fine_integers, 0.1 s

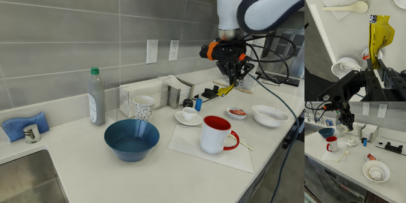R 467 -136 210, -10 -41 -91, 99 -8 -7, 15. Camera 220 506 393, 67 -61 -43, -64 -76 8
46743,-13640,21027,20841,19456,-5260,1534

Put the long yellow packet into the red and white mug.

45356,-9642,23696,20763,18469,-6024,23
